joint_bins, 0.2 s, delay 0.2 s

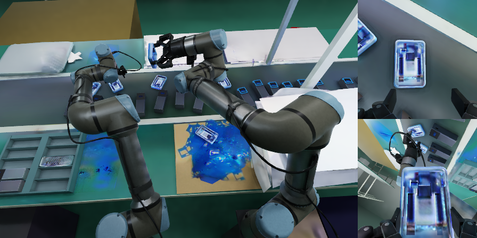R joints -59 -112 -82 -15 128 132, 652 130 459, 28 87 -41, -89 8 -45, 74. L joints -73 -144 -53 -57 87 -12, 891 407 88, 30 3 -95, 46 -88 11, 88. Camera -102 40 1047, 57 -1 -82, -5 -100 -2

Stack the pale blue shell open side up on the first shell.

128 128 128 128 128 128 98 128 125 128 136 134 130 255
